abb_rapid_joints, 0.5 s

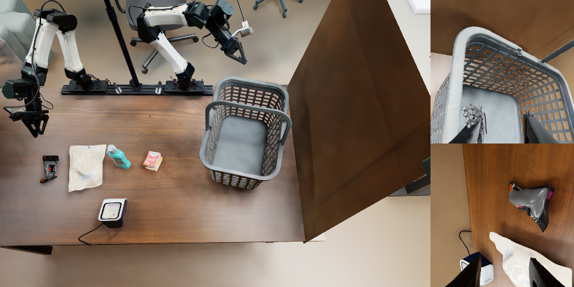R joints -25 71 39 -9 -20 73, 345 -343 162, 78 2 -62, -62 -1 -78, 37. L joints 74 56 71 -45 23 -34, 143 515 381, 60 67 -43, 72 -23 65, 32. Camera 919 392 1192, -45 1 -89, 0 100 1
T_ROB_R: MoveAbsJ [-24.9,71.4,39.2,-9.5,-20.3,72.6], vmax, fine, tool0;
T_ROB_R: g_MoveTo 36.7;
T_ROB_L: MoveAbsJ [73.9,55.6,71.3,-44.6,23.0,-33.9], vmax, fine, tool0;
T_ROB_L: g_MoveTo 32.2;

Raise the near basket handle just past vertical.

T_ROB_R: g_MoveTo 37.7;
T_ROB_L: MoveAbsJ [91.3,78.1,86.3,-57.0,54.7,-20.9], vmax, fine, tool0;
T_ROB_L: g_MoveTo 31.0;
